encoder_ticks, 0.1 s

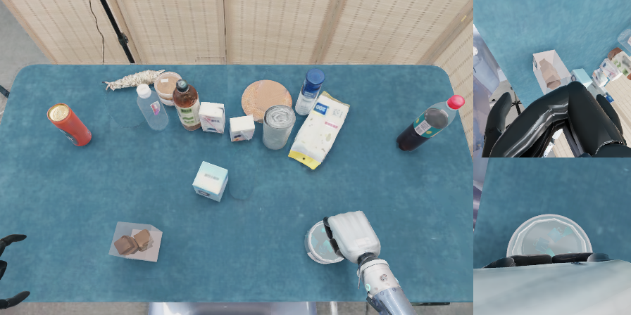R joints -3 -89 46 -117 -27 32 -103, 336 -230 74, -9 30 -95, 96 27 0, 0, tips -7 102 99, -23 110 133, -27 79 86, -39 82 70, -56 79 65. L joints 51 -110 -97 -101 37 -45 85, 243 406 205, 37 -54 -76, 91 5 41, 99, tips 14 73 134, 26 161 137, 30 80 88, 41 83 68, 58 79 64. Camera 235 -11 846, 36 2 -93, 4 -100 0
2012,1033,2571,715,1736,2411,873,0,-7,102,99,-23,110,133,-27,79,86,-39,82,70,-56,79,65,2631,799,946,904,2466,1532,3014,99,14,73,134,26,161,137,30,80,88,41,83,68,58,79,64

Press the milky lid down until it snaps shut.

2006,1016,2568,734,1720,2398,872,0,-7,102,99,-23,109,133,-27,79,86,-39,82,70,-56,79,65,2631,799,946,904,2466,1532,3014,101,14,74,134,26,160,137,30,80,88,41,83,68,58,79,64
